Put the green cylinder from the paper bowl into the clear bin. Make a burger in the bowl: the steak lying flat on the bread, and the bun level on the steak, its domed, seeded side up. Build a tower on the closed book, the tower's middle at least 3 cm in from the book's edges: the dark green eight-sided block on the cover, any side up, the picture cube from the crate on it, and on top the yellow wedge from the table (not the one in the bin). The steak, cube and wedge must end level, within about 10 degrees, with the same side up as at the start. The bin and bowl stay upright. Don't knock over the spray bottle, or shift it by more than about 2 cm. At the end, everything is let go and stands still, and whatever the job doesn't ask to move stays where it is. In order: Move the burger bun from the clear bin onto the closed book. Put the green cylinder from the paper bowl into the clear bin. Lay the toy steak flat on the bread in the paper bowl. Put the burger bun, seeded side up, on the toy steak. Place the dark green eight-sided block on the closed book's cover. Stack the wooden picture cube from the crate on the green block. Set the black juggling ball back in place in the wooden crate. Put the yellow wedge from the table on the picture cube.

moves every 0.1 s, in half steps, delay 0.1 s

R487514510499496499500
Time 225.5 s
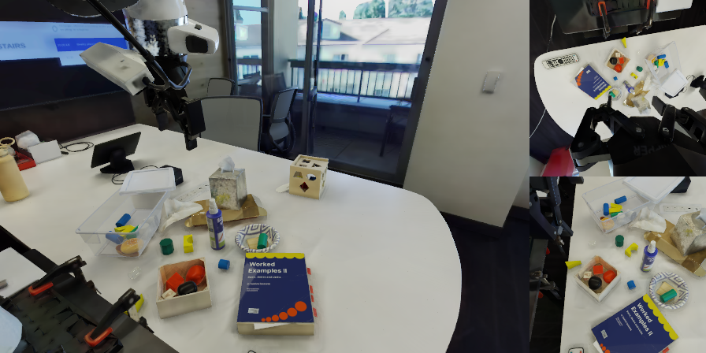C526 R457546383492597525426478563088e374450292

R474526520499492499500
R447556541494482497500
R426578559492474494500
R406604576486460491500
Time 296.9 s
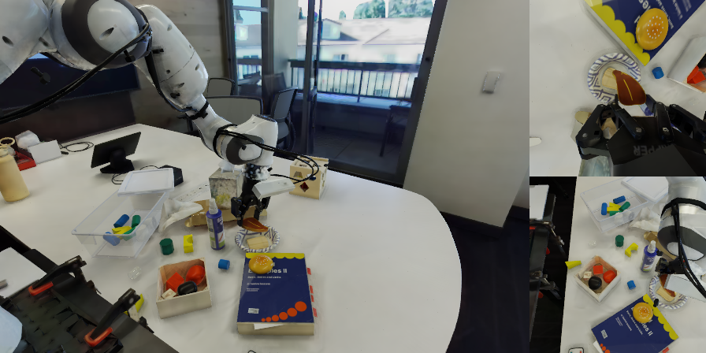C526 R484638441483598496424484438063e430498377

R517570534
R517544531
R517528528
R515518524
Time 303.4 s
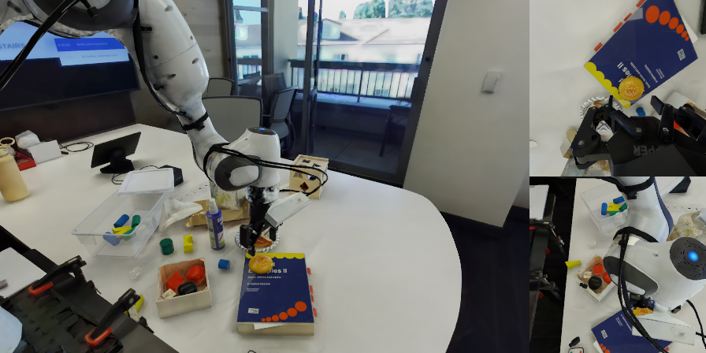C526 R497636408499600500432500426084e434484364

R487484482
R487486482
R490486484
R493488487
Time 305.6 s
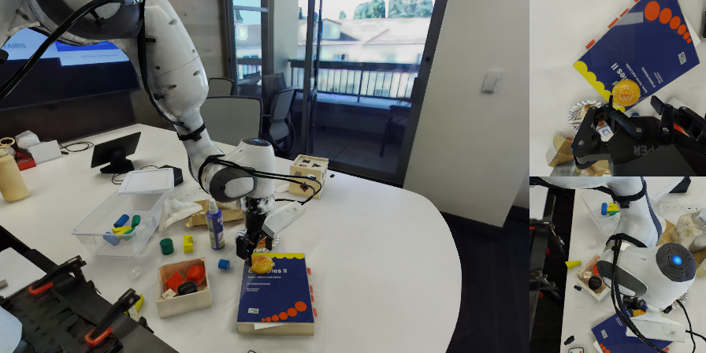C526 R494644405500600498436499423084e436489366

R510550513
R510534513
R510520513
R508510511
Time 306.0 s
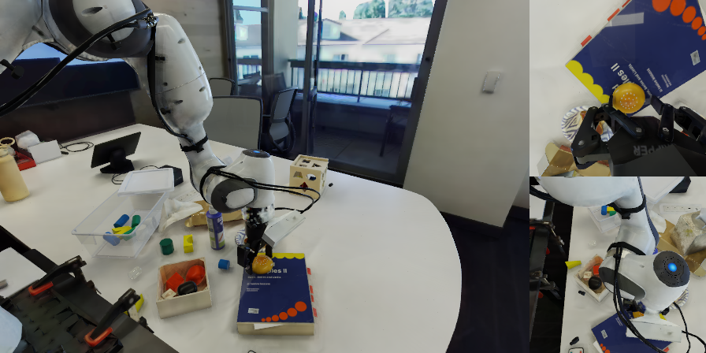C526 R494650405500600498437499423084e437493368

R506506511
R504504510
R503506508
R504506507
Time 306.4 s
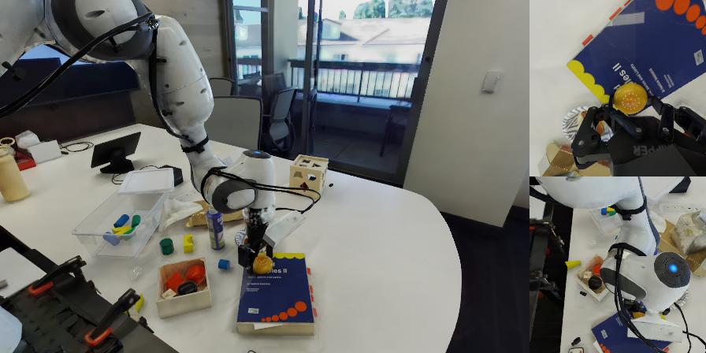C526 R495650406500600499437499423084e438494368

R503506503
R501504501
hold
R499500501500500500460
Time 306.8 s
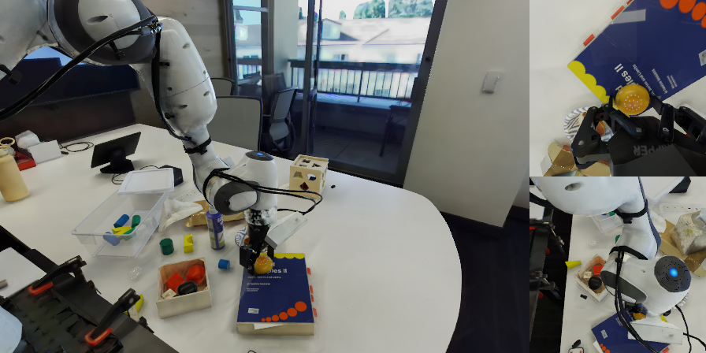C526 R496651406500600500436500423084e439495367

R497498500500500500460
R497498500500500500460
R496500496499500501460
R496500496499500501460
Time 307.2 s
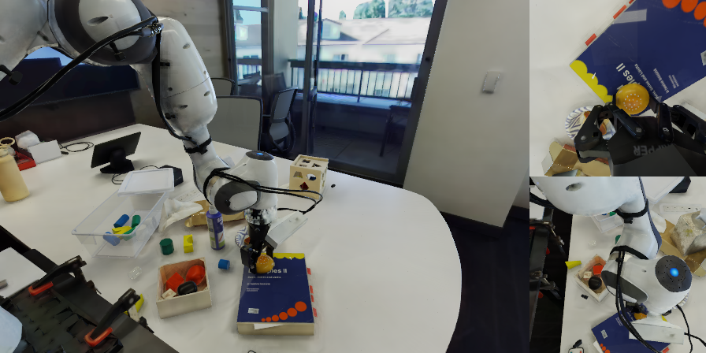C526 R496650407500600500437500423071e439495367

R496500496499500501460
R496500496
R496500496
R496500496
R496500496
R496500496
R496500496
R496500496
R496500496
R496500496
R496500496
R496500496
R496500496
R497500497
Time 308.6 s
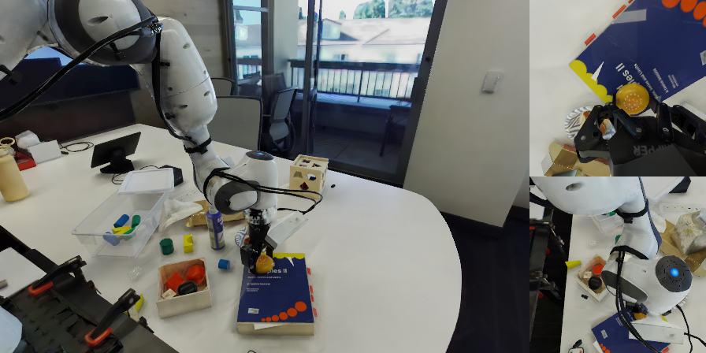C526 R495650407499600500437499423071e439495367

R497500497
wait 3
R499484499
R499470499
R499446507500504500490
R503424520501510499490
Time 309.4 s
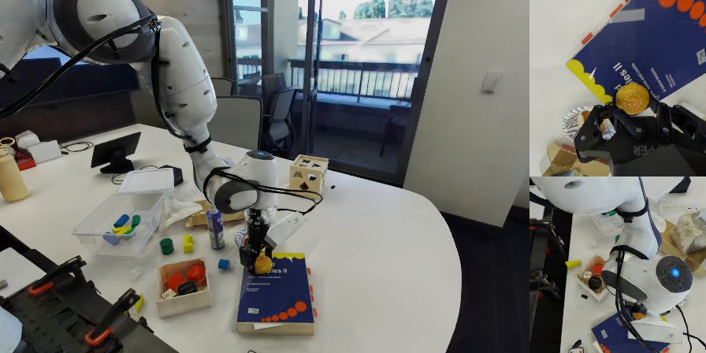C526 R494650406497600499437497423071e438493367

R503416568501530496490
R498416609503550494490
R491442647503568494490
R491468672503580494490
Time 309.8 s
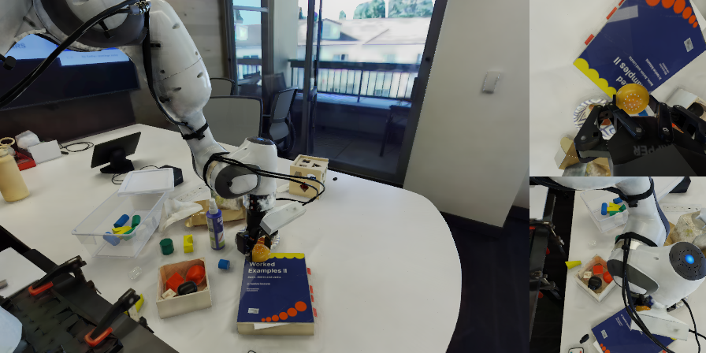C526 R492641415497600498424496435071e434490370

R498500668503576494490
R508528658503570494490
R519554622504552493490
R528570588506538494490
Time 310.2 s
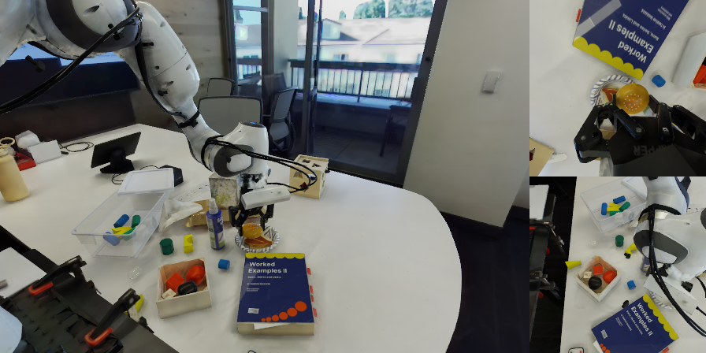C526 R487641434497600497407496463071e427495378

R531566560506524494490
R532556544506516494490
R532532541507512496490
R530512541509510494490
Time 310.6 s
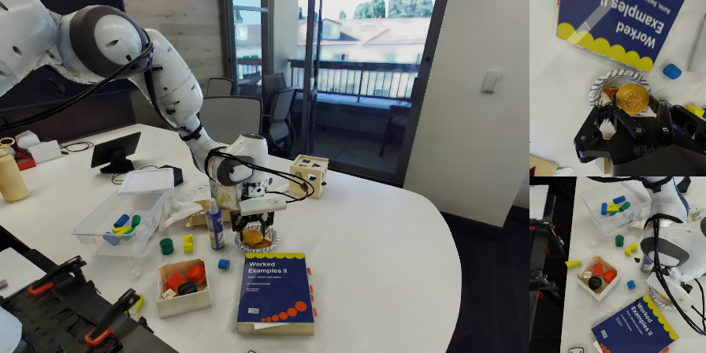C526 R488650437497600496405496469071e428503382

R527500541509510494490
R524494538510510496490
R522492537510508496490
R521494535508508497490
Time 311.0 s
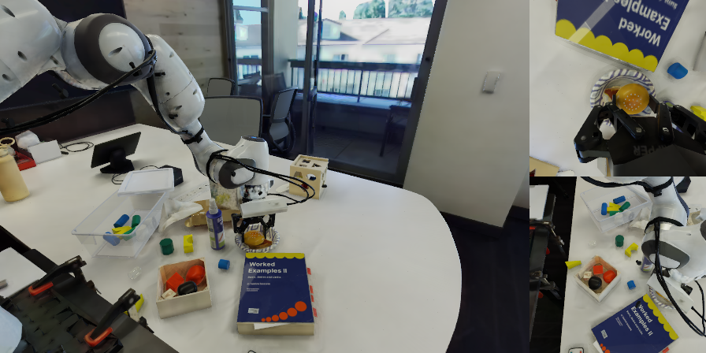C526 R489651438497600497405496470071e428506382

R518496530507506496490
R514500520506504497490
R507504510
R504504504
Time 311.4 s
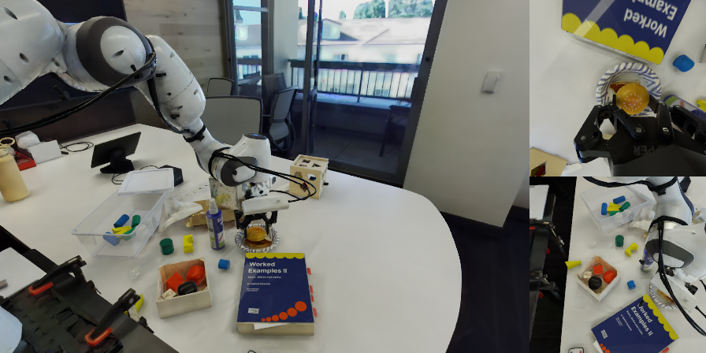C526 R491650442498600499404498473071e428507382

hold
hold
hold
hold
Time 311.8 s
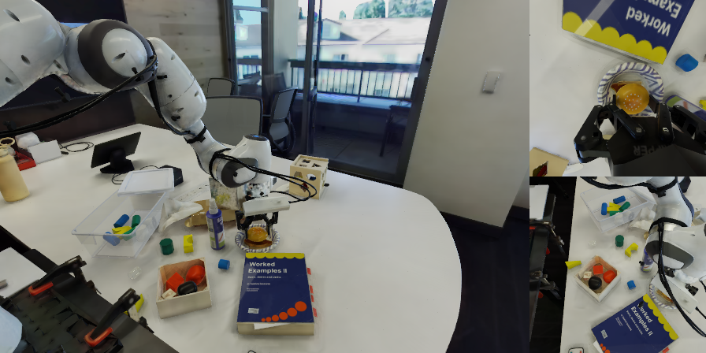C526 R491651442499600500404499473071e428508382

hold
R496498499
R496498499
R496498499
R497498497
R497498497
R499498496
R499508496
R496516496
R496524496
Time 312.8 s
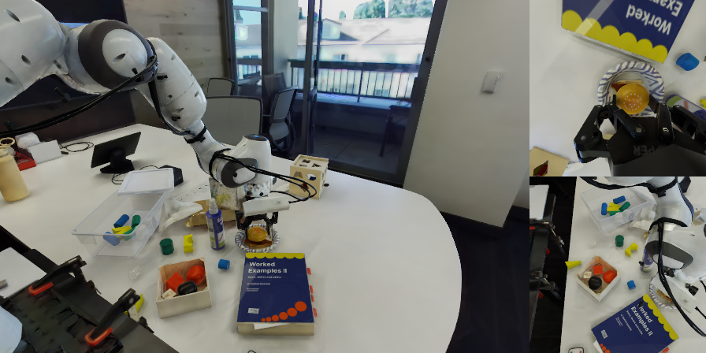C526 R491651442499600501404499473071e429508382

R499532496
R500532497
R503528500
R504520504
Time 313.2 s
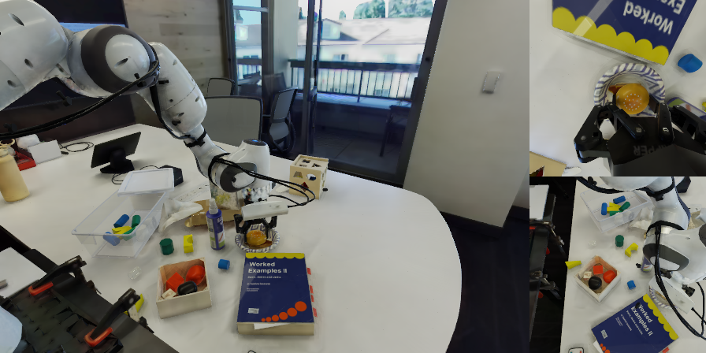C526 R490655441498600500404499473071e429509383

R507512507
R508506509
R508506509
R508506509
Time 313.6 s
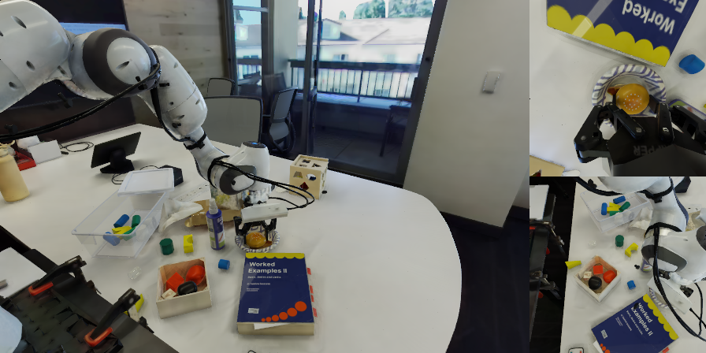C526 R490655441499600500404499473071e429510383

R506506506
R504506504
R501504501
hold
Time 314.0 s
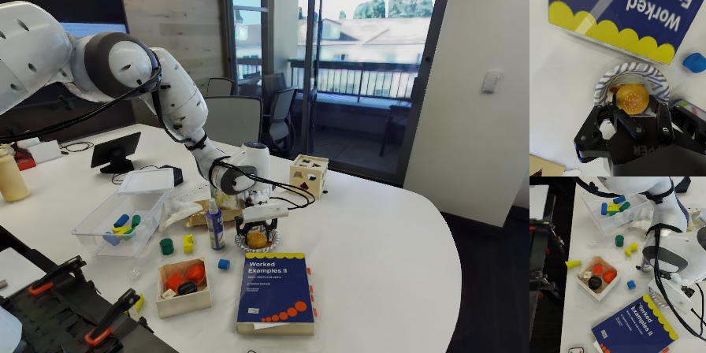C526 R491656442499600501404499473071e429511383

hold
R497500497497500500514
R497500497497500500511
R497500497497500500511
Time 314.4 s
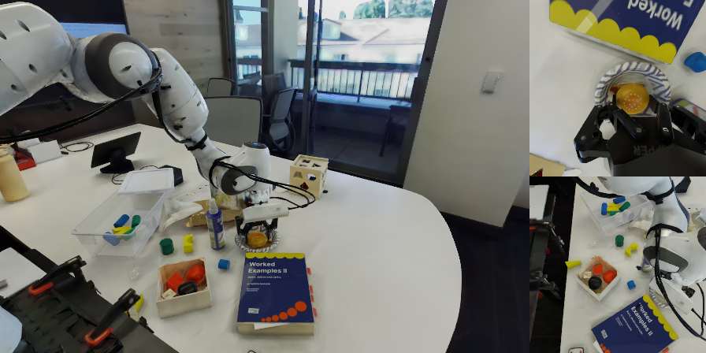C526 R491656442499600501404499473073e429512383

R497500497497500500506
hold
hold
R499496499
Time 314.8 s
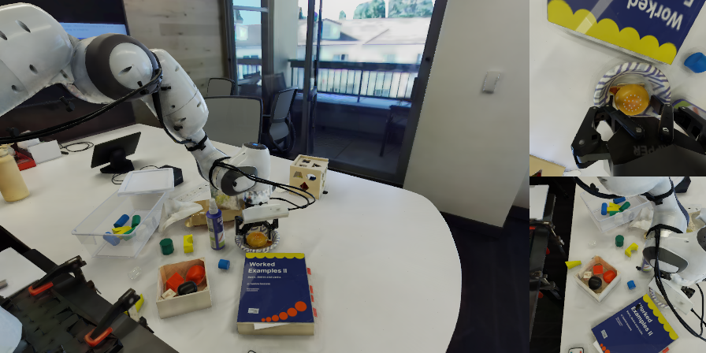C526 R491657442499600501404499473082e429512383

hold
R500498497
R501498496
R501498496
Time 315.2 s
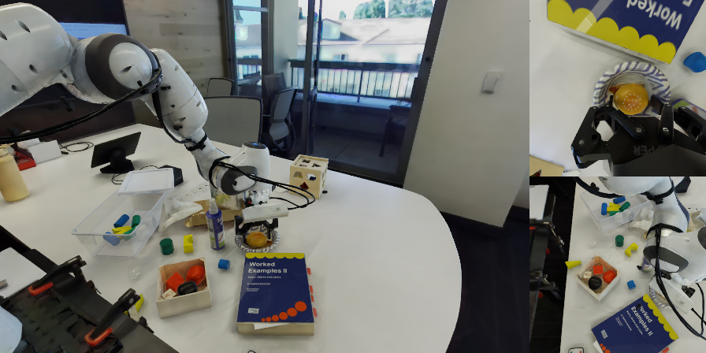C526 R491656442499600500404499473082e429512383

hold
hold
hold
hold
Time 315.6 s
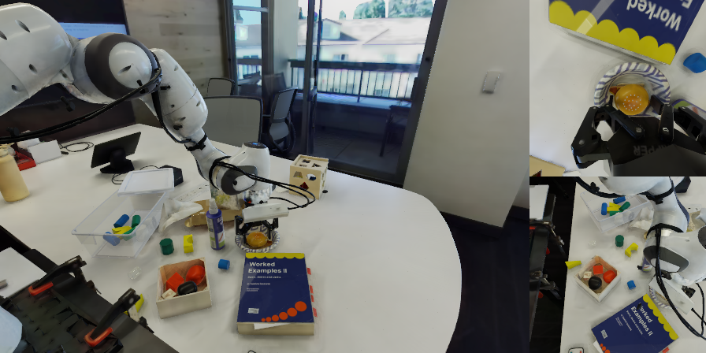C526 R491656442499600500404499473082e429512383

hold
R499480499
R499462499
R496426496501498501500
R490394490501496501500
R461364460500490503492
R432344432501484504492
